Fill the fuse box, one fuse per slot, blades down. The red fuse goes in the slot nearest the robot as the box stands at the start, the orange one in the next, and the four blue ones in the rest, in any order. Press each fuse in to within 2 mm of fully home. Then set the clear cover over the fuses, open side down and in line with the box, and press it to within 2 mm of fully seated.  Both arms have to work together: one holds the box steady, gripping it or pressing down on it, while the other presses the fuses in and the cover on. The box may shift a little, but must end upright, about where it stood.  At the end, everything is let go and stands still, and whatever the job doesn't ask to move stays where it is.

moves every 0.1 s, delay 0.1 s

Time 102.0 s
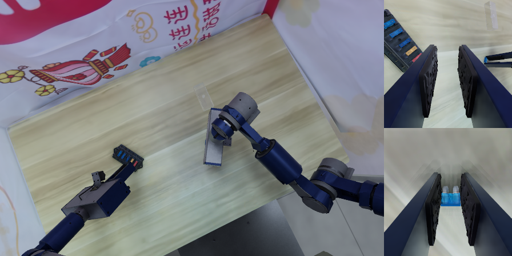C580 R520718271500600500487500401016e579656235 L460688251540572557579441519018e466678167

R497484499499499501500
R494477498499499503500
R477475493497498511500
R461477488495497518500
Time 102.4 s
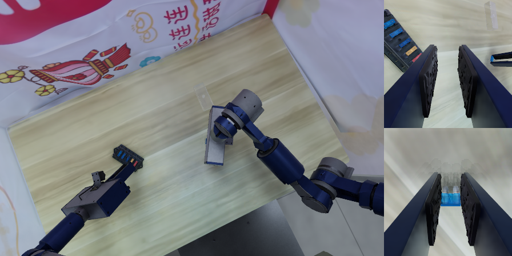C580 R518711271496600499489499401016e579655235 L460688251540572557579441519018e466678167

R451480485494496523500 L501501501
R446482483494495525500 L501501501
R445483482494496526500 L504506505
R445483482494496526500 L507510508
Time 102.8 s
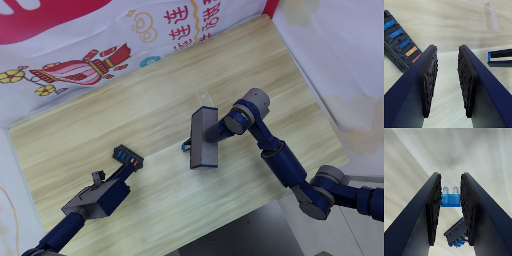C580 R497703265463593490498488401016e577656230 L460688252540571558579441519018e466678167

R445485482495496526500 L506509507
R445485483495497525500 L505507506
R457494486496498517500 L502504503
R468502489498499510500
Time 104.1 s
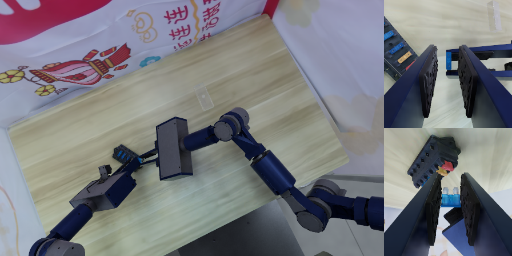C580 R467699255430568480511482402016e575655224 L462693256540572557579441519018e468678166

L505508507
L503505504
hold
hold
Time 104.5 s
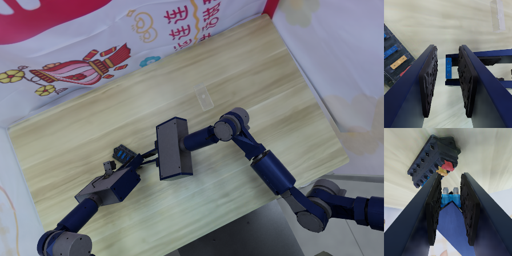C580 R467699255430568480511482402016e575655224 L464695258539572557579442519018e469678166

hold
L500500500500500500483
L500500500500500500483
hold
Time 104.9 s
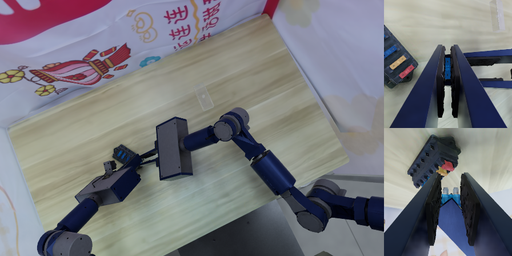C580 R467699255430568480511482402016e575655224 L464695258539572557579442519004e469678166

hold
hold
R500500500500500500514
R500500500500500500511
hold
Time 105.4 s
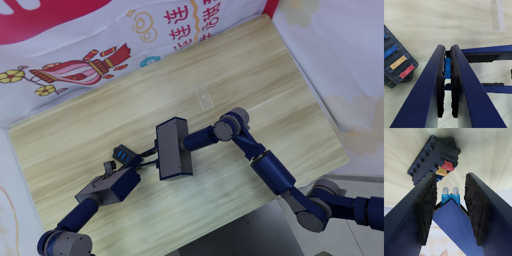C580 R467699255430568480511482402026e575655224 L464695258539572557579442519004e469678166

hold
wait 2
R505504500
R510508500
R513514497505496501500 L495501502502505504497
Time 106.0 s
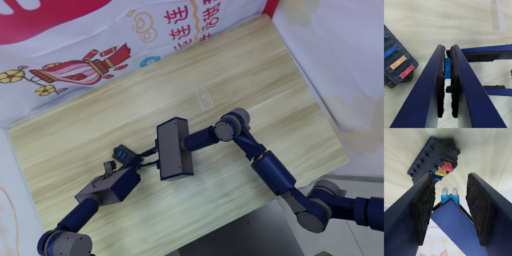C580 R468700255430568480511482402028e576657224 L464695258539572557579442519004e468678166

R515518495509492503500 L490502504504510508497
R504515491519482506500 L478504509510522518497
R492510487528473508500 L468506513515532527497
R486509487529472508473 L464507513515534528497
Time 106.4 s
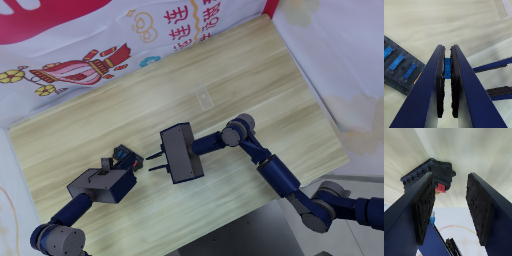C580 R471706252429568480532506405028e581662223 L458698260539574555591459492004e459678165

R484510489528473507473 L465506513514533527497
R483514495517484504494 L473507510511524520497
R481517500505495502500 L482509507507516513497
R489516500 L492509503503508506497
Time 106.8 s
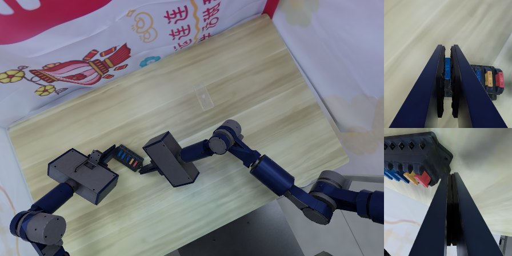C580 R464711249430568480557536426000e581660228 L446701265536576554586496449004e441674164

R497513499 L497507500
R501510500 L500503500
R502507500
R501503499
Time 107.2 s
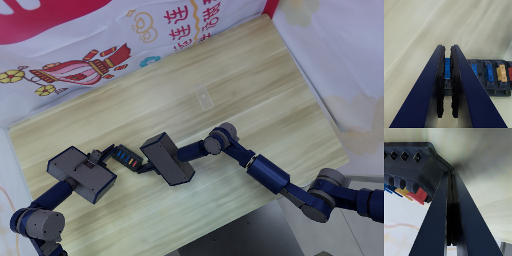C580 R461715249429567480556538426000e579658229 L444703266535577554584500445004e439673164

hold
R501502500
R501502500
R501502500
R501502500
R501502500
R501502500
R501502500
R501502500
hold
R501502500
R501502500
R501502500 L500503500
R501502500 L500506499
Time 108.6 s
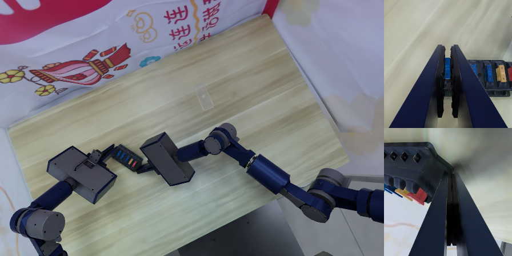C580 R461715249428567480556538426000e579658229 L444703266535577554584500445004e439673164

R501502500 L500507499
R501502500 L500506500
R501502499 L501503500
R502502500
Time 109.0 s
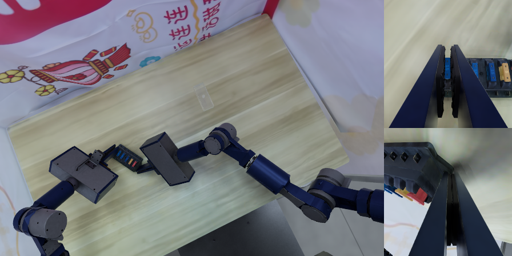C580 R461715249428567480556538426000e579658229 L444705266536577554584500445004e440674163

R501502500
R501502500
hold
R501502500
R501502500
R501502500
R501502500
R501501500
R502502500
R501502499
R501502499
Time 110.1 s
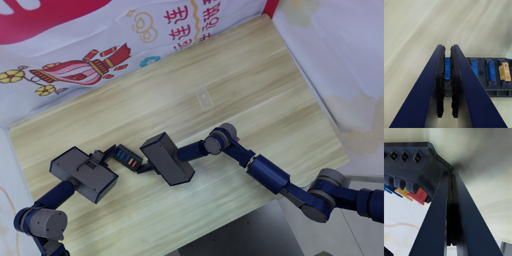C580 R461715249428567480556538427000e579658229 L444706266536577553584500445004e440674163

hold
L499501500
L498501500
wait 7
L499501500
L499503500
L500506500
L500508499
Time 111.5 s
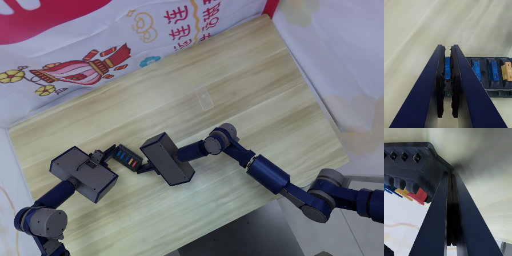C580 R461715249428567480556538427000e579658229 L444706266536577554583500445004e440674163

L500508499
L500507498
L499505498
hold
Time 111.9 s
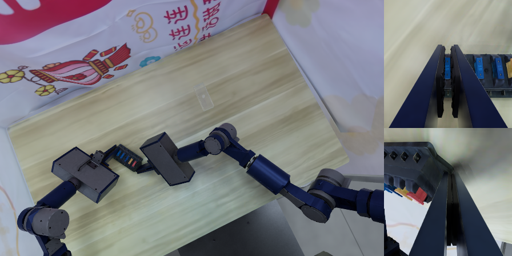C580 R461715249428567480556538427000e579658229 L444709266536576554584500445004e440675162

L500500500
L500499500
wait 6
R501498500
R501495499
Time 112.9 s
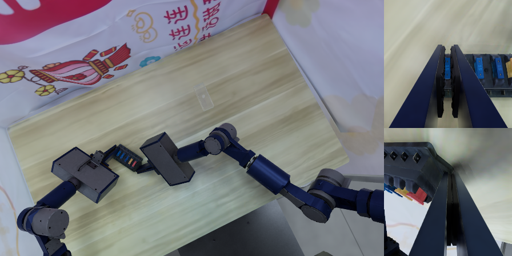C580 R461715249429567480556538427000e580659229 L444709266536576554583500445004e440675162

R507487504 L500500500500501500514
R512479509 L500500500500501500506
R526477520507498499500 L499496502
R539479529513496498500 L500492504
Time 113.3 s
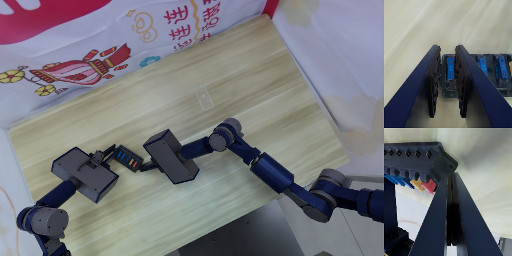C580 R466709252430568481557539428000e582661229 L444709266536576554583500444011e440674162

R547487536526491494540 L500488502
R550493539538487491540 L500484501
R529497523524492494539 L500490501
R507499506506498498518 L500497501
